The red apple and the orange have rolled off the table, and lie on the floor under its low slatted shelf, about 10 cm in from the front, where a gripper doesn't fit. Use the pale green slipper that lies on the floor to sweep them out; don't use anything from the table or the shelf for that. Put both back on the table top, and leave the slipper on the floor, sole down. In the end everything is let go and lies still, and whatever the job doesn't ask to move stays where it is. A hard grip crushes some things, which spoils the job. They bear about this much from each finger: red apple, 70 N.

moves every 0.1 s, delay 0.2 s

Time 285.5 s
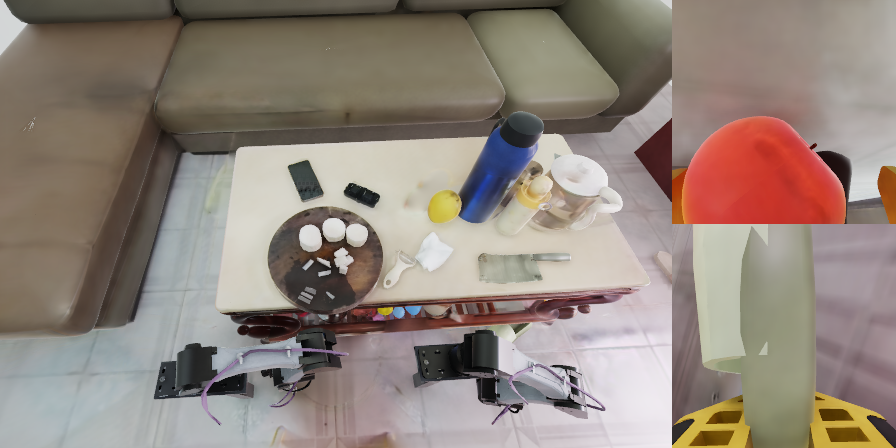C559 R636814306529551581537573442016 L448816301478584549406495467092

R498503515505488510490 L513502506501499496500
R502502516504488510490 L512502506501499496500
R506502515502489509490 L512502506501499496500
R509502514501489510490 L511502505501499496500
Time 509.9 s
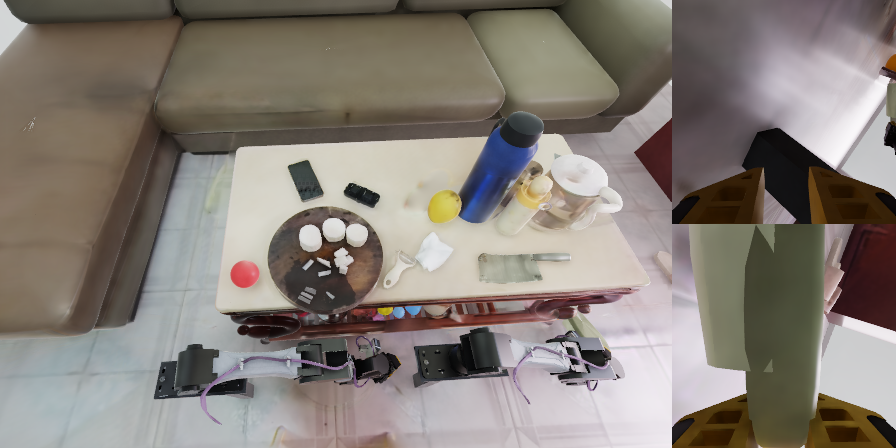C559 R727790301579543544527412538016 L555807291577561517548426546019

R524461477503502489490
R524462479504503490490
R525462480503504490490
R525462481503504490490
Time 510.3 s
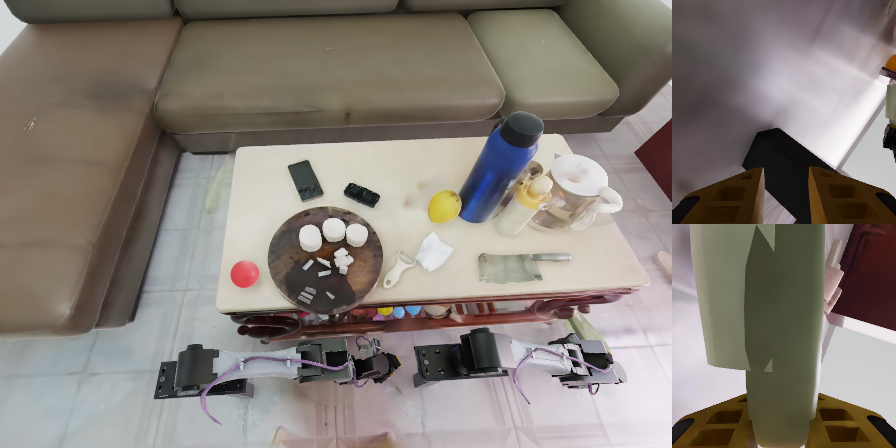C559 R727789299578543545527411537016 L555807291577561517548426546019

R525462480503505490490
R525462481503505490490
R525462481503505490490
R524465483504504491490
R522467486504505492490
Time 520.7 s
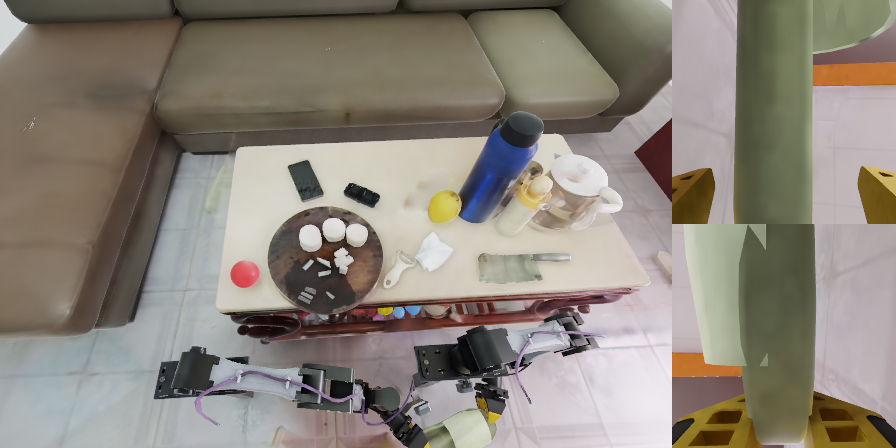C559 R613778249471514405493598516016 L563775232572517433508402483071

L498504499
hold
hold
hold
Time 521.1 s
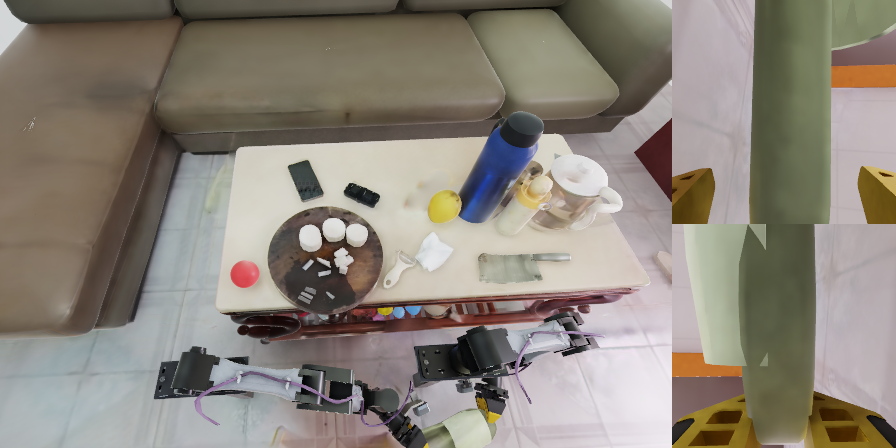C559 R613778249472514405493598516016 L562776232572519434509402482071

L500499500499500500460
L500499500499500500460
L500499500499500500460
L500499500500500500468
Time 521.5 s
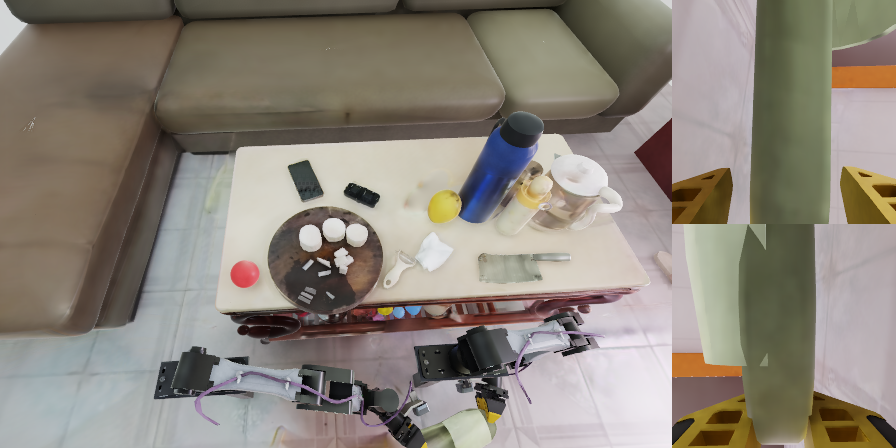C559 R613778249472514405494598516016 L562777232573519434509402482042

L501498500500500499478
L501498500500500500484
L501498500500500500484
L501498500500500500484
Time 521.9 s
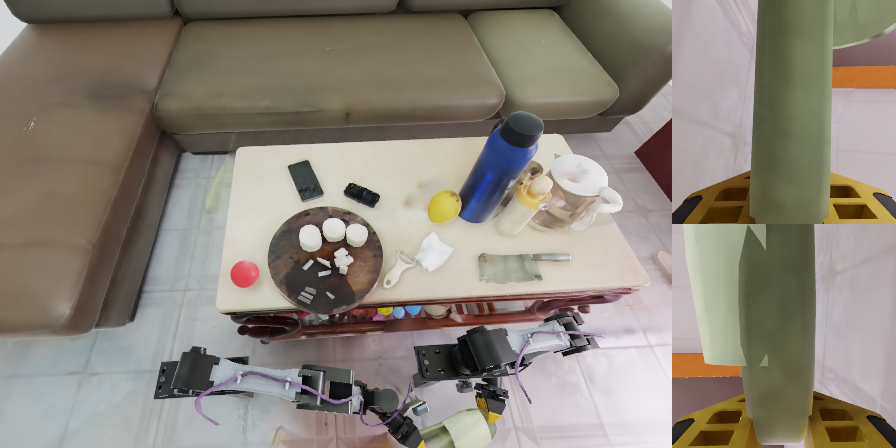C559 R613778249472514405494598516016 L562777232573519434509402482017

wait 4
R500499500499500499540
R500499500499500499540
R499499500499500500532
R499499500499500500507 L502495500
L502494500500500497490
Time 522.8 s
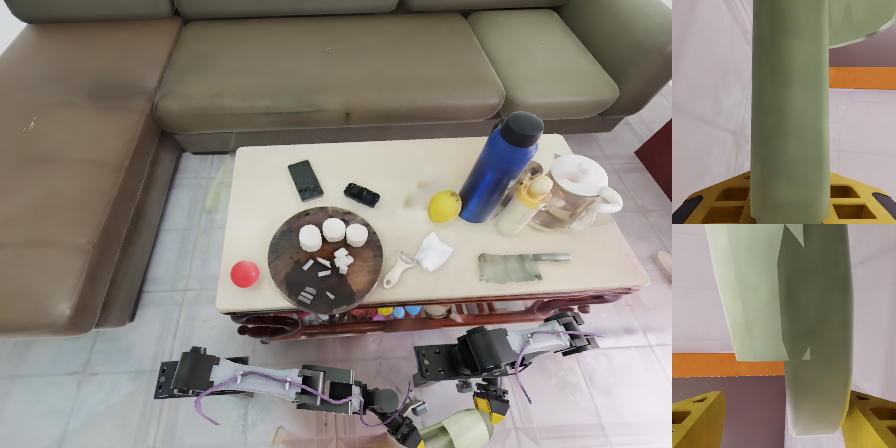C559 R613778249472514405494598516054 L562778232572520434512402483016

L503494500500500497490
L503494500500500497490
L502494500500500497490
R500499505 L502494500500500497490
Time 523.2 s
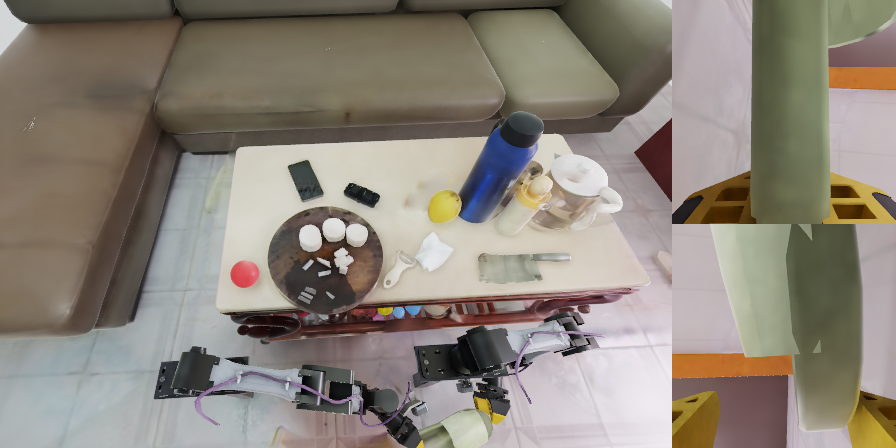C559 R614778249472514405495599516060 L561778232572521434512402483016

R502498511 L502494500500500497490
R506497524 L502495500
R507496534 L502495500
R503496531499503496500 L502496500
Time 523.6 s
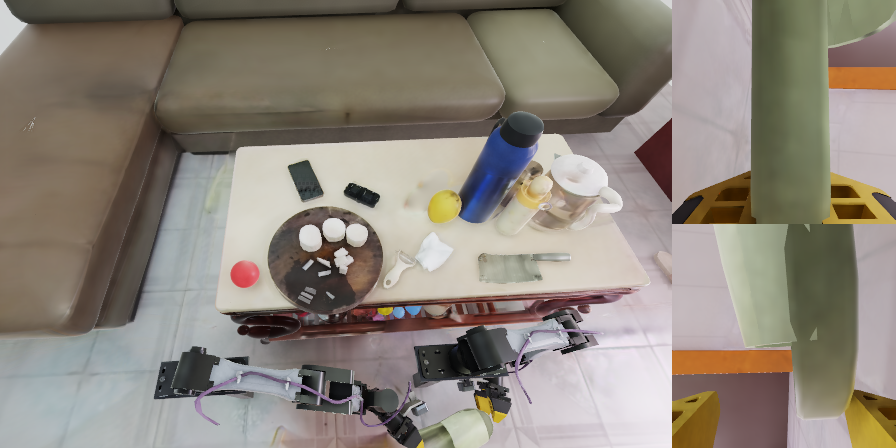C559 R615778251473513405495599515060 L562778232572520434512402483016

R496495523497506492500 L502496500
R490495510494509482500 L502496500
R493497507491509472500 L501497500
R496499506487508460500 L501497500
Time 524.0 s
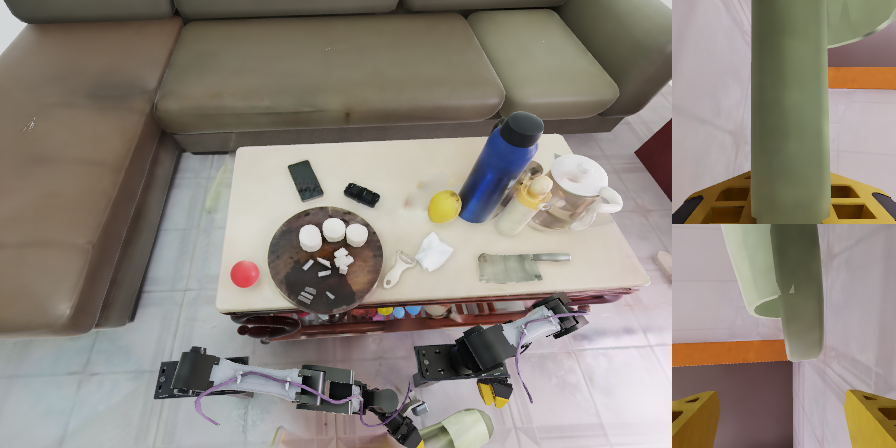C559 R619777259476514404499599515060 L562778232572520434511402483016

R498500506485508451500 L501498500
R498500505482509443500
R498501505480510437500
R500502506479510433500
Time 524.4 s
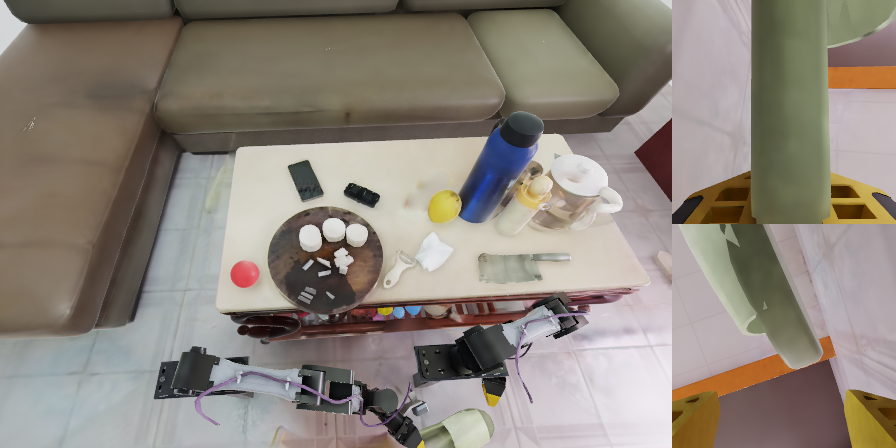C559 R617776259472513405538592501060 L562777232573519434510402483016

R499501505478510431500
R499501505478510431500
R499501505477510430500
R499502505477510429500
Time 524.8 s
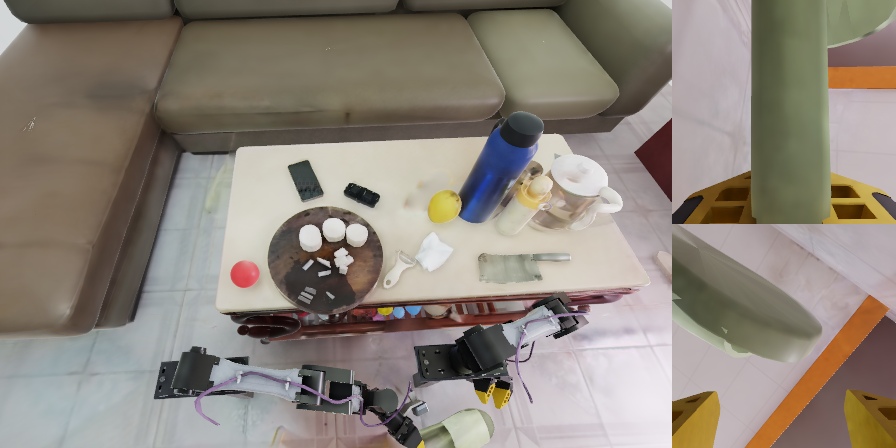C559 R617775259472513405584551482060 L562777232573519434510402483016

R499502505477511429500
R498502504477510429500
R498502504477510429500
R498503504478510431500
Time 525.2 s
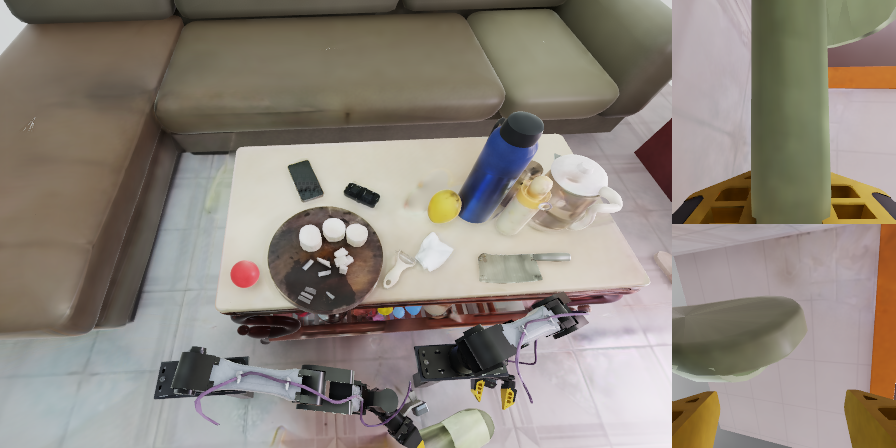C559 R617774259472513405594483470060 L562777232573519434510402483016

R498504505479510433500
R498504505482509439500
R498504504484508445500
R498504504487506454500
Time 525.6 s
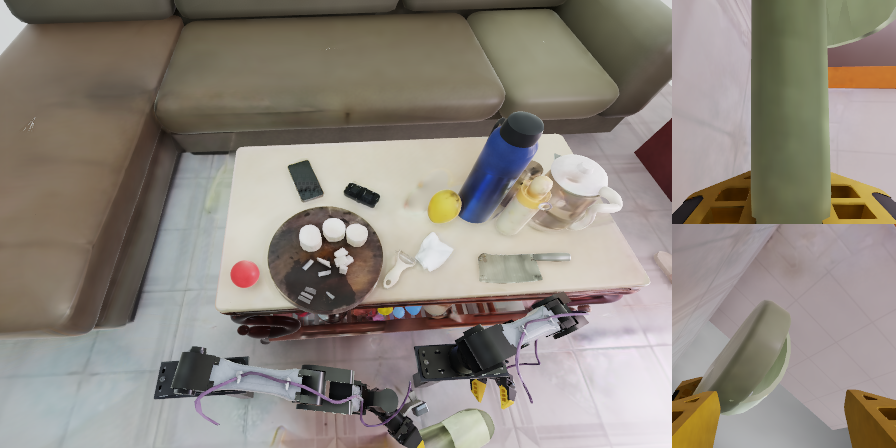C559 R617774259472512405561425472060 L562777232573519434510402483016

R500505505489505460500
R500505505492504469500
R500505505495503477500
R499505505497502485500
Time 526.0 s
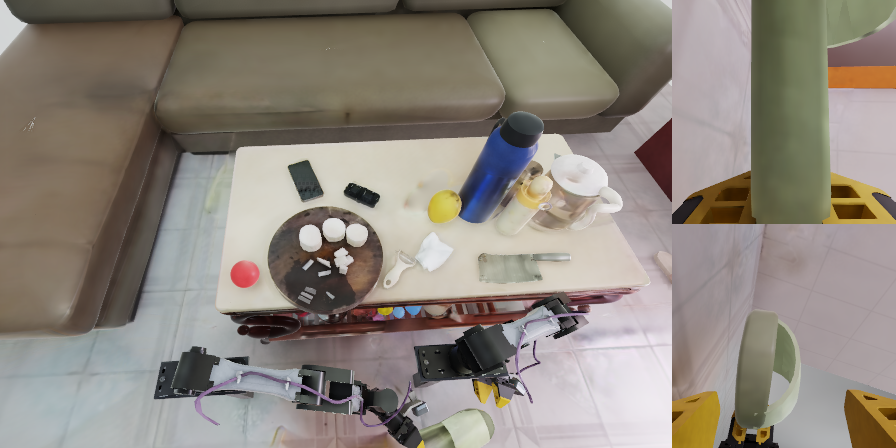C559 R616774259472512405526406480060 L562777232573519434510402483016

R499505505499502490500
R499505505500501493500
R498504504500501495500
R499504504501500495500
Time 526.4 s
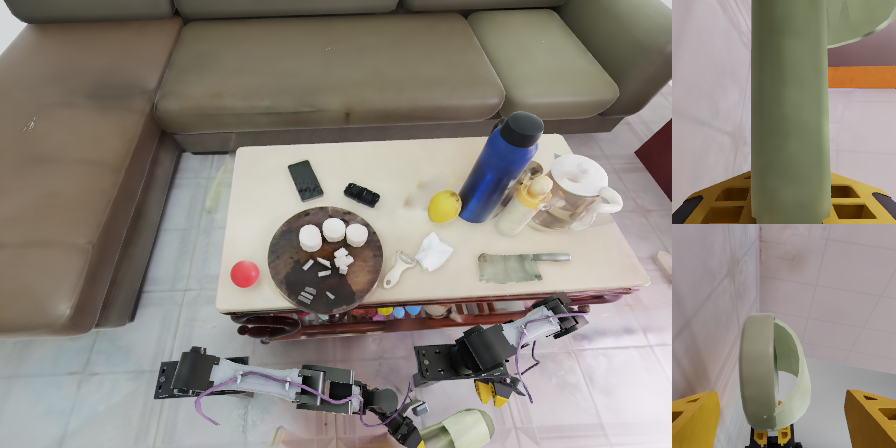C559 R616774259472512405511402484060 L562777232573519434510402483016

R500504504501500496500
R501505504501500497500
R502504504501499497500
R502504503501499497500
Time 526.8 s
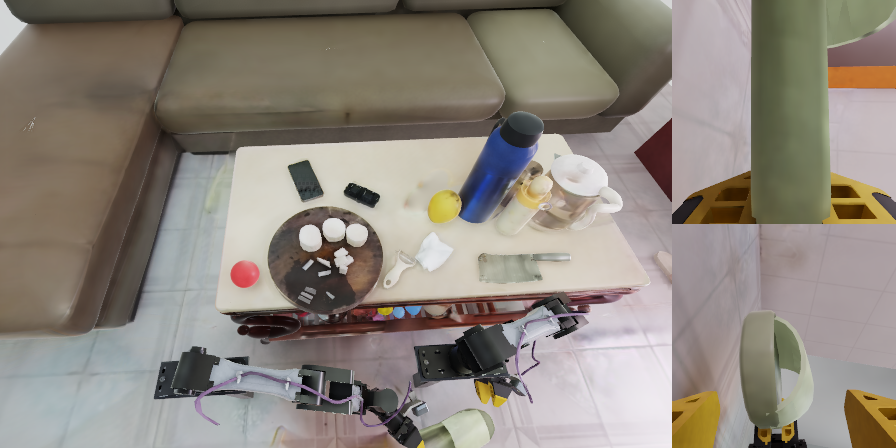C559 R616774260471512405508402484060 L562777232573519434510402483016

R502503503
R503504503501498498500
R503502503
R503501502
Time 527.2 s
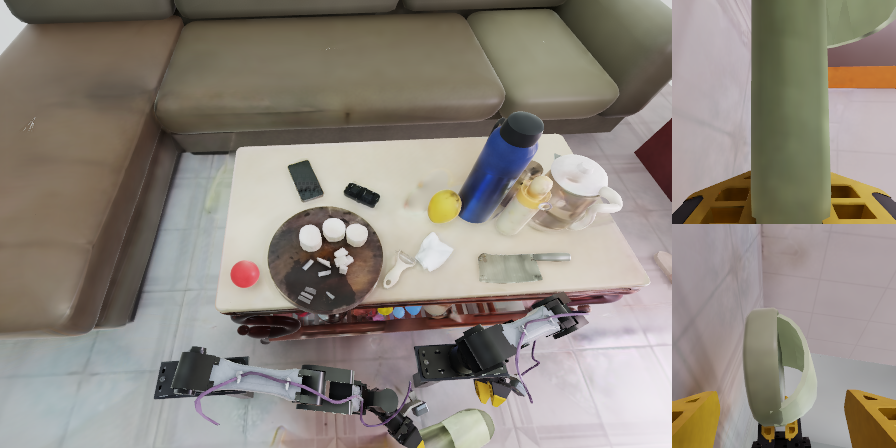C559 R615775260470513406507402484060 L562777232573519434510402483016

R503501502
R502500502
R502500502
R502499502
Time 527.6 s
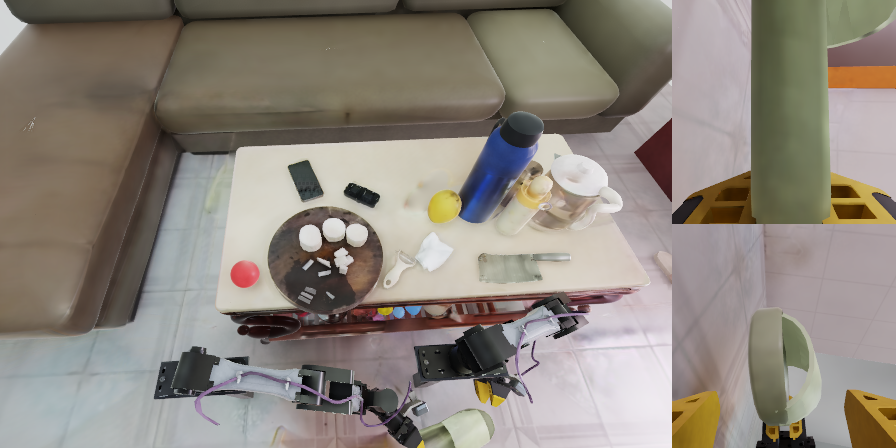C559 R615776260470514406505402483060 L562777232573519434510402482016

R502499502
R502499502
R502499502
R502499502
R502499502
R502499502
R502499502
R501501500499498501500
R500502499499497502500
R496507494497496505500
R492511489496494508500
R489511481494492510500
R482507473492491513500
R500500500500500500500
R500500500500500500500
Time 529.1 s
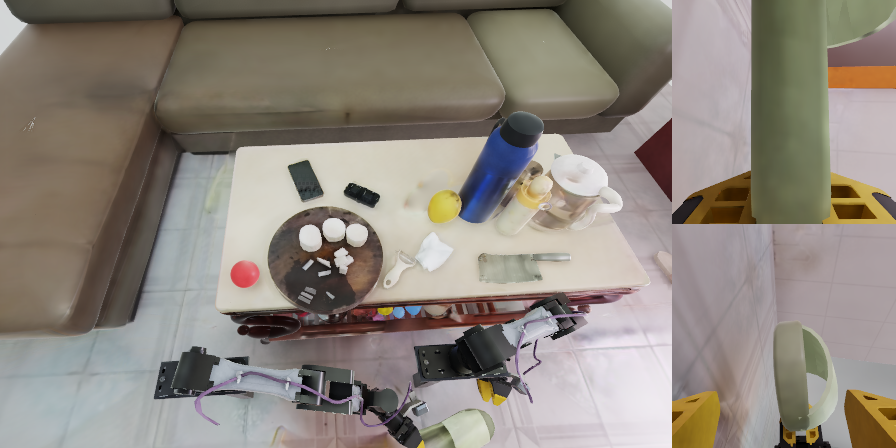C559 R619779261472517406501402482060 L562777232573519434510402483016

R503493508501503498500
R504490512501503498500
R504492512501503498500
R507491511
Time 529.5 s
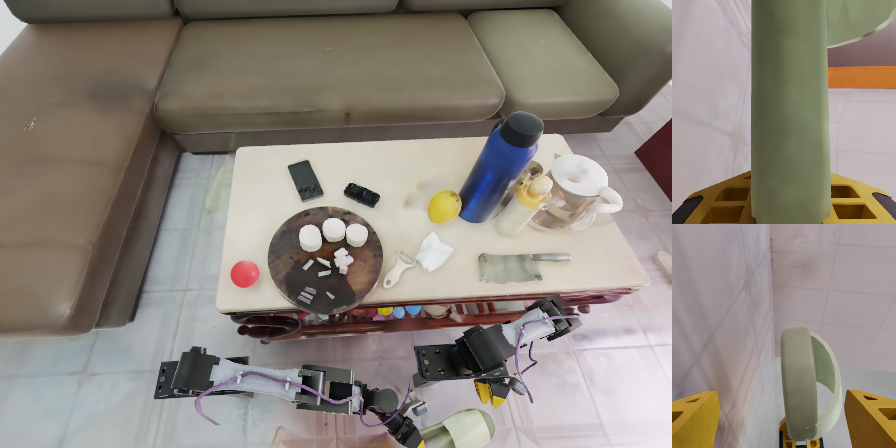C559 R618781260474516405503401483060 L562777232573519434510402483016

R508491510
R509491510
R510491510
R511491510
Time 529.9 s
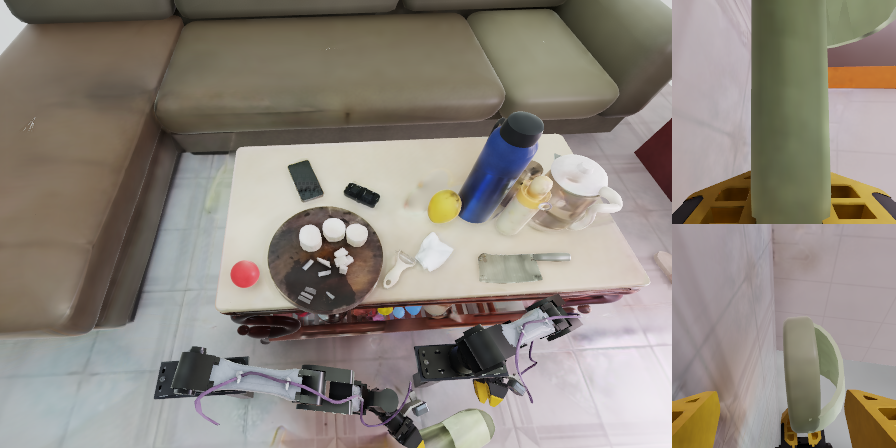C559 R617781260471516406502402482060 L562777232573519434510402483016

R511491509
R511490506
R511488502500499499500
R510487495499499500500
R511487489499499500500
R508489484498499501500
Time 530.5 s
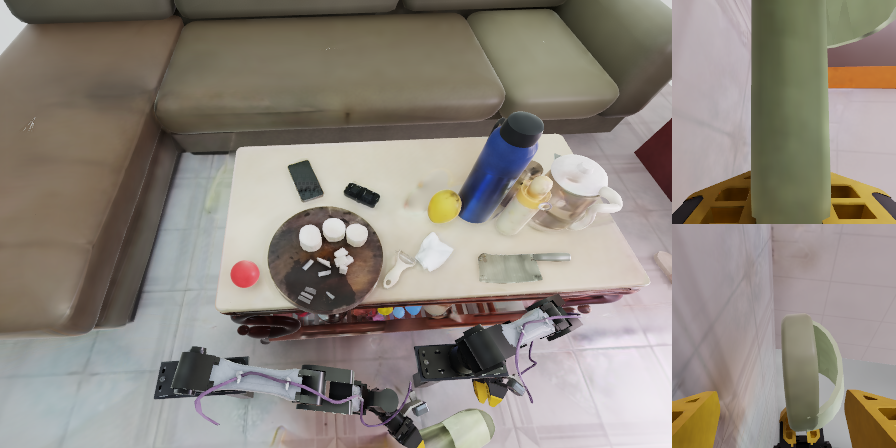C559 R616780260471516406503402483060 L562777232573519434510402483016

R503492480498499503500
R497495478498500504500
R488497475497501507500
R483499475498503507500
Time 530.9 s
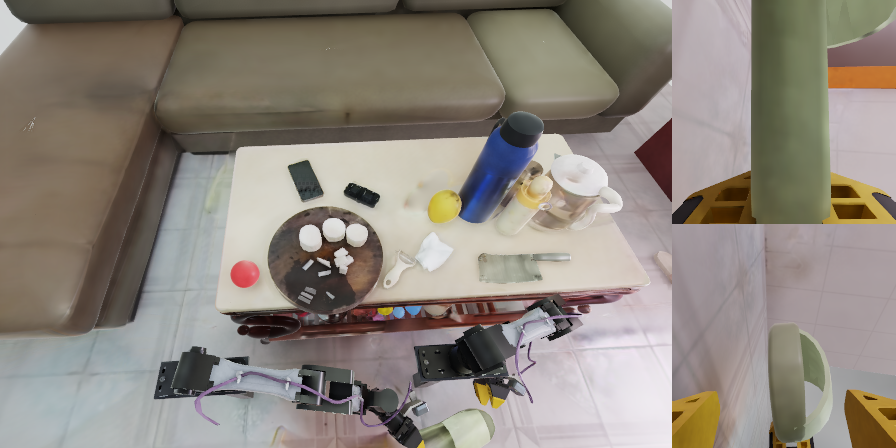C559 R617779259477513404506401485060 L562777232573519434510402483016

R480501475498504507500
R477502476498506507500
R478502478498507506500
R480502479499509504500
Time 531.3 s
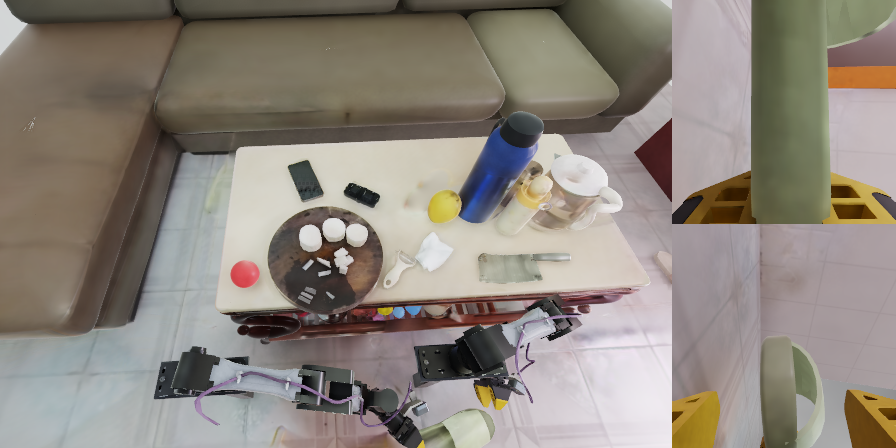C559 R618778257482511402510401487060 L562777232573519434510402483016

R482501480499509504500
R482501481499509503500
R482501481499509503500
R483501482499509503500
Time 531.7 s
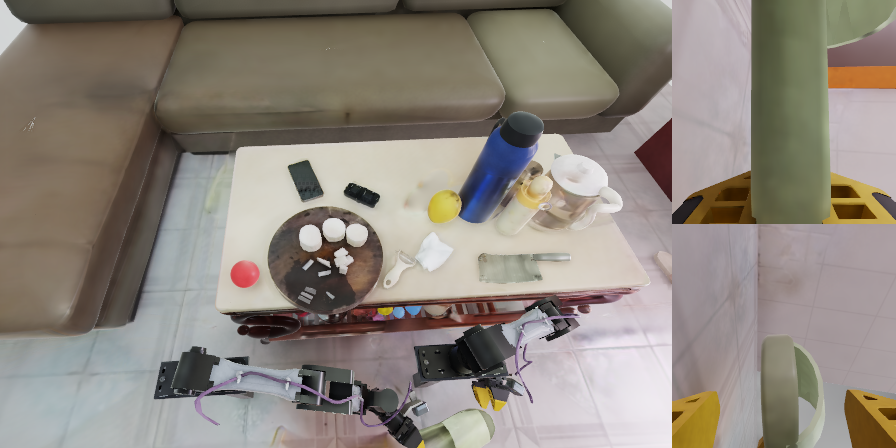C559 R617778257483510402511401488060 L562777232573519434510402483016

R485500484499509503500
R490500488500508501500
R495499493500505500500
R498499497
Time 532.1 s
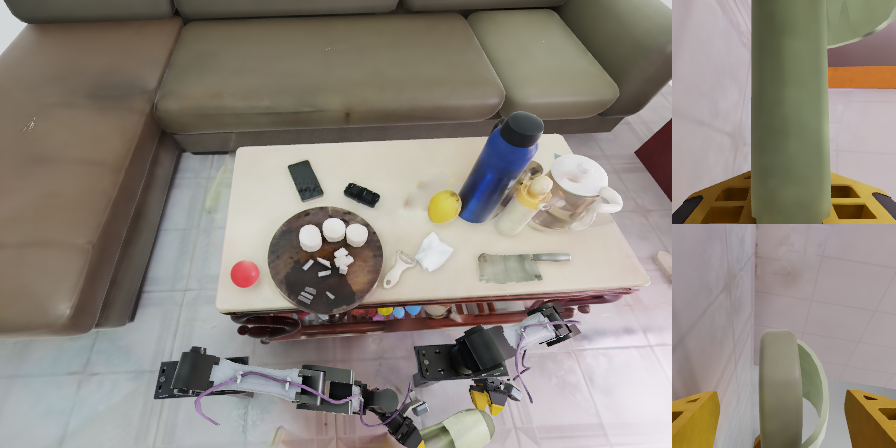C559 R614779253479509403514402488060 L562777232573519434510402483016

hold
hold
hold
hold
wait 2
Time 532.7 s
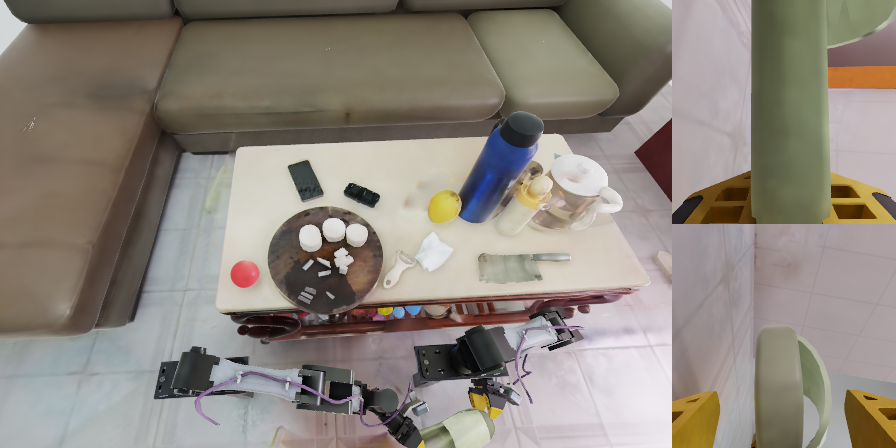C559 R613778252476509403514402488060 L562777232573519434510402483016

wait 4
R503499501500500500474
R503498502500500500474
R503498502500500500486
R503498501
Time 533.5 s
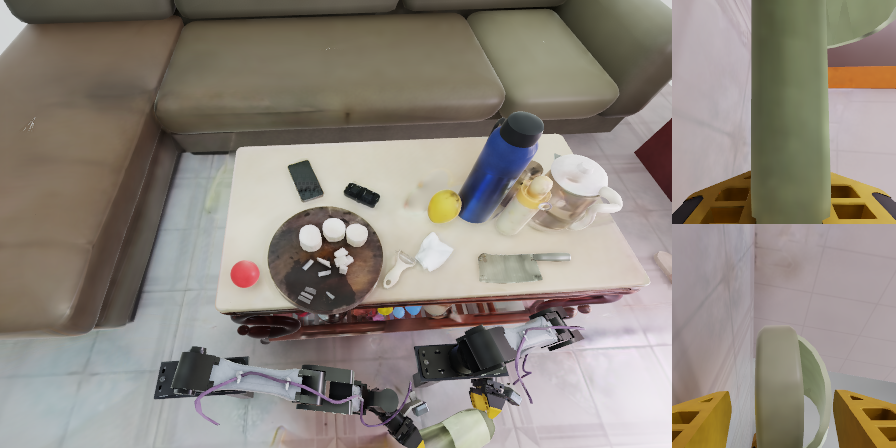C559 R612779252476509403514402488048 L562777232573519434510402483016

R503498501
R503498501
R503498501
R503498501
R503498501
R503499501
R502499501
hold
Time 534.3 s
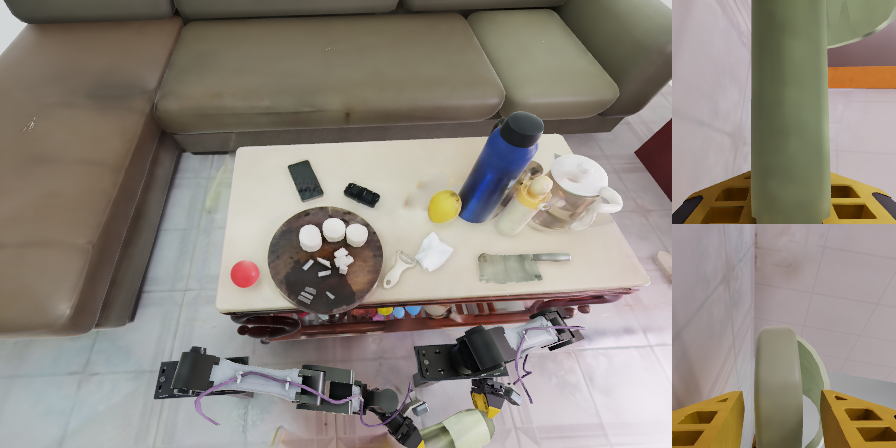C559 R613778252476509403513402488035 L562777232573519434510402483016

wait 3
R500500499
R499501497
R498502494499499501500
R498504492
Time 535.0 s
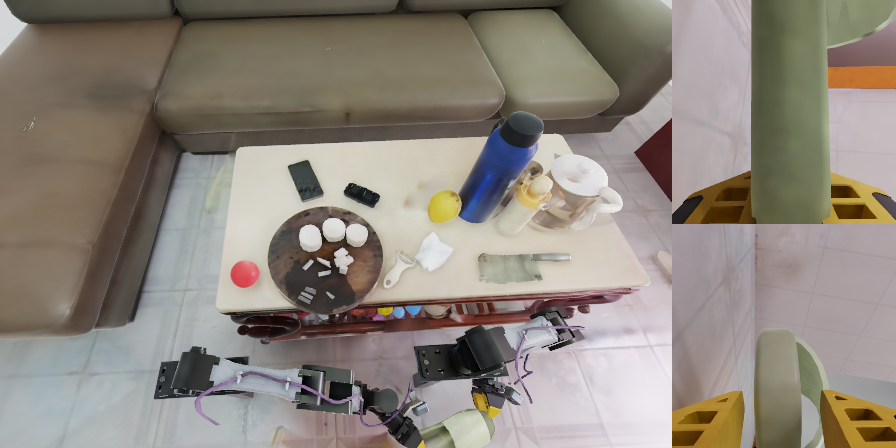C559 R613778252476509403513402488035 L562777232573519434510402483016

R497505491499498502500
R495505491499497503500
R493504492499497504500
R491504494499497504500
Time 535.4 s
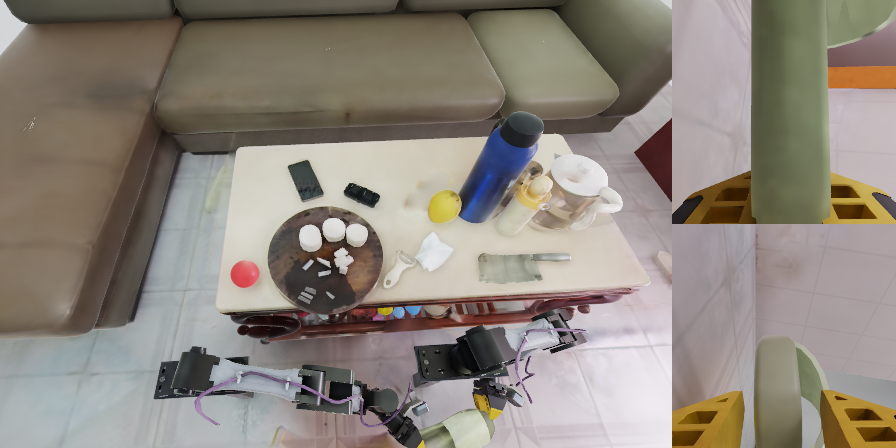C559 R614779251475509403512402488035 L562777232573519434510402483016

R490504495499498504500
R490504495499498504500
R489504495499498504500
R489504495499499504500
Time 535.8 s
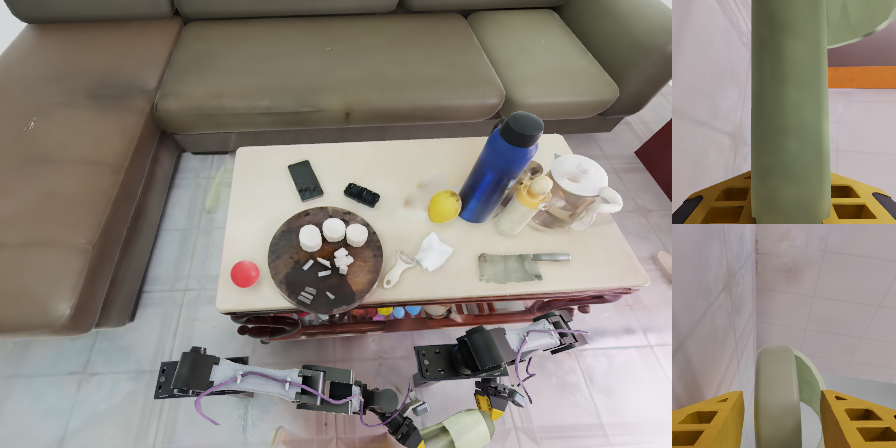C559 R615779251477509403511401488035 L562777232573519434510402483016

R489504496499499504500
R493503497
R497501499
hold
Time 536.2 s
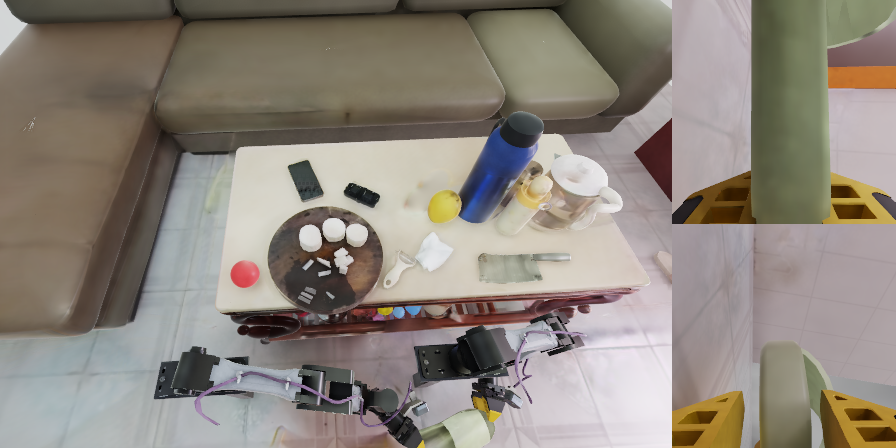C559 R613780250478508403514402489035 L562777232573519434510402483016

hold
R501499500500500500465
R501499500500500500465
R501500501500501500484
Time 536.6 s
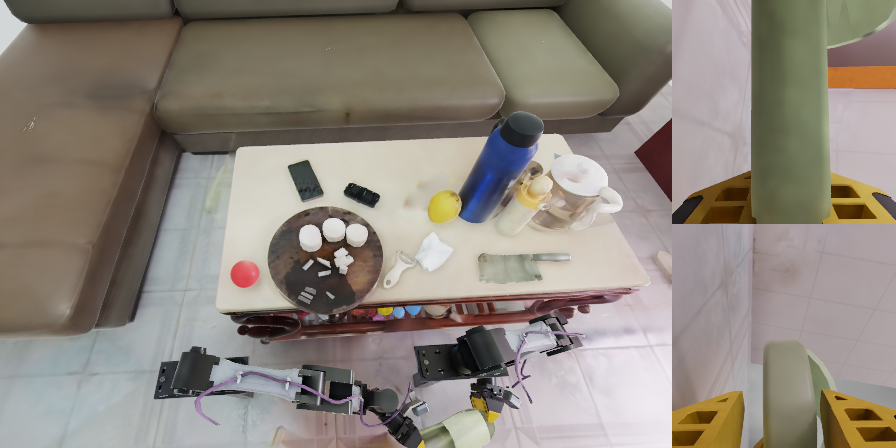C559 R613780249478507403515402489026 L562777232573519434510402483016

R500500500500501499484
R500499500500501499484
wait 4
L500500500501501499540
L500500500501500499540
L500501500500500500529
